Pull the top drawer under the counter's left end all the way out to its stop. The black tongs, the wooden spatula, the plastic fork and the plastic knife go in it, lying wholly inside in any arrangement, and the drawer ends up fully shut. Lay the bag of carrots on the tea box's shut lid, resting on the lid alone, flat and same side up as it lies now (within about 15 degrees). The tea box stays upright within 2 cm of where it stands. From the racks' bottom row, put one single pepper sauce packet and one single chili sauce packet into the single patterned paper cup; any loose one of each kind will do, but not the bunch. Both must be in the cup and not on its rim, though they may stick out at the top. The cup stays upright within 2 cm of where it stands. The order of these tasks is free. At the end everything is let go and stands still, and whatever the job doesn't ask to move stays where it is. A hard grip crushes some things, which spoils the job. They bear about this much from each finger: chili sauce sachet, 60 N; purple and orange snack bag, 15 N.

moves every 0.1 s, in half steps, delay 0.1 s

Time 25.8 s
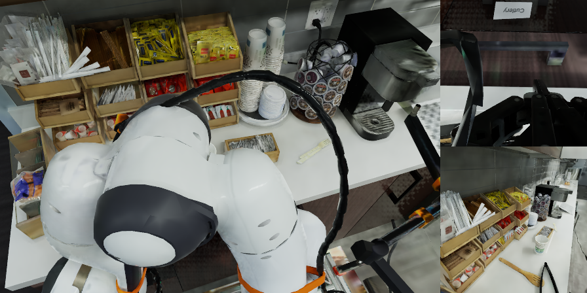C553 R418730308484585550405500470000e487577300

R499504499
hold
hold
hold
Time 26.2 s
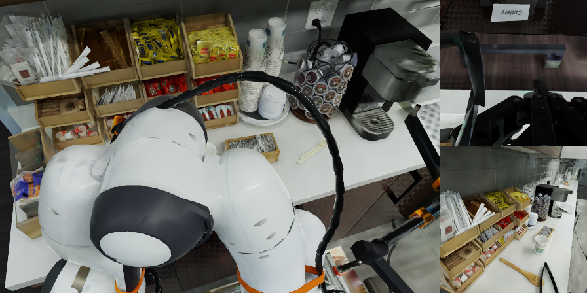C553 R417731307484585550405500469000e486578301

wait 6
R498516513503498500500
R493536525504498502500
R489556535507496502500
R487574539506498500500
R485582536506498500500
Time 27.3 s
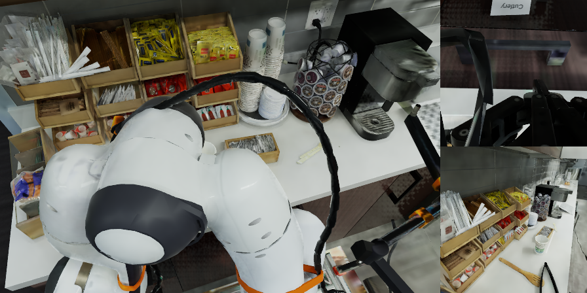C553 R417732310482584552405499468000e485579302

R482582533
R479574528
R481566523500498500500
R482556519497498500500
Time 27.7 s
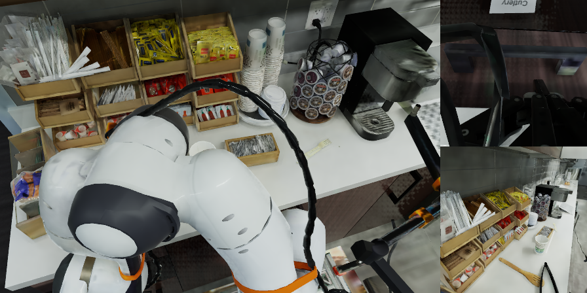C553 R415743317481582554406500467000e477587306

R485552516496500498500
R490550510490500498500
R491550503486498497500e483540540
R494552497482498495500e487538548
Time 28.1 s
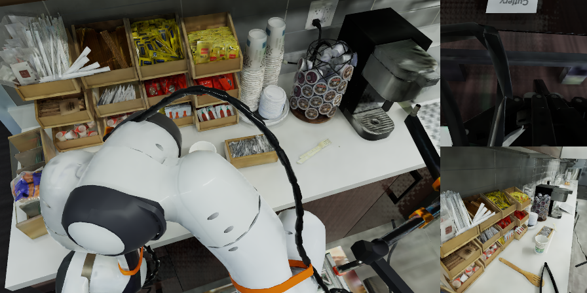C553 R414749320481582553406501466000e473592308

R497554497480498494500
R497542494482498495500
R496530493485496495500
R499520479480496494500
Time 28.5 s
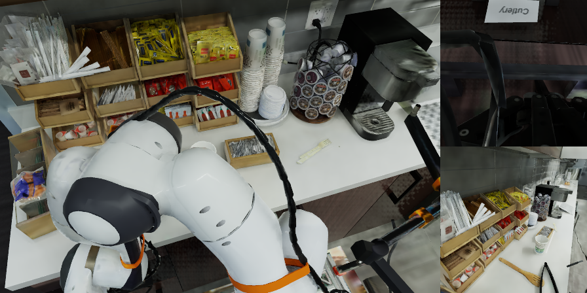C553 R414754321482585549406500466000e472595312

R503512465476496492500
R509510451471498489500
R516508438468500486500
R524506415465502486500
